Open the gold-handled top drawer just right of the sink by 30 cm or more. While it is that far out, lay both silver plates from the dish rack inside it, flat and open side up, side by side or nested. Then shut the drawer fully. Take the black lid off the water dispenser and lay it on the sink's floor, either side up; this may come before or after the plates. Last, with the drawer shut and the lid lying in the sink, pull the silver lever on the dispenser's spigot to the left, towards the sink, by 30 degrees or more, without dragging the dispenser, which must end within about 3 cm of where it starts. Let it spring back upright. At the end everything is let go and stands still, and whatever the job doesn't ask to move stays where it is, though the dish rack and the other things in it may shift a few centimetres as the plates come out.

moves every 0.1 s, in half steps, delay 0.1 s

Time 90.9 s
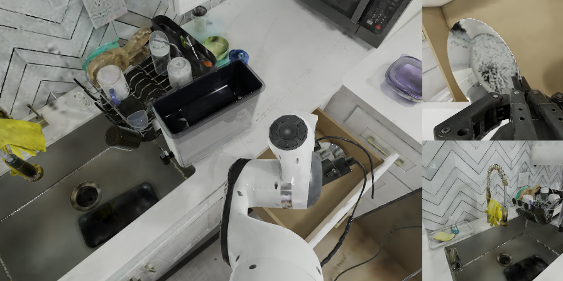C563 R564689330534591523415540465004e503587213

R524570505497488492497
R523574507499490492497
R523584507499490492497
R515570510501492494497
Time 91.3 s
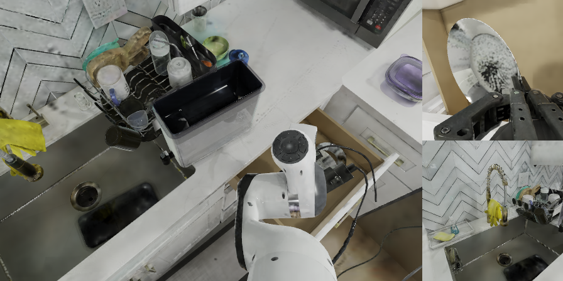C563 R570701327536591522419542459004e508590216

R510576513501494494497
R508580515501494494497
R506588515501494494497
R504572519500494496497
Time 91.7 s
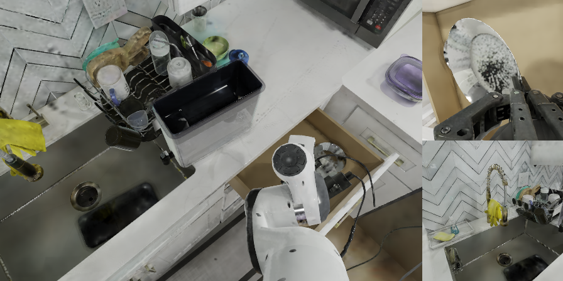C563 R572711326537590522421543456004e513593219

R501578520
R501582524
R503590527503498494497
R502574529
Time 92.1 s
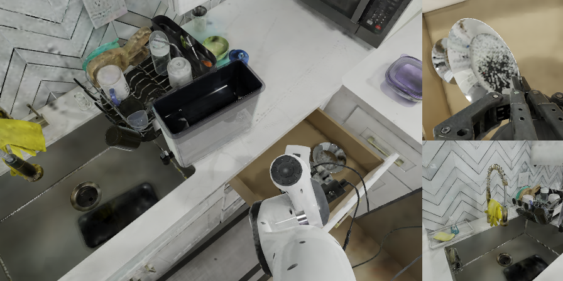C563 R573724324538590522422543454004e518597224

R500580530
R500584532
R500594532
R500578532
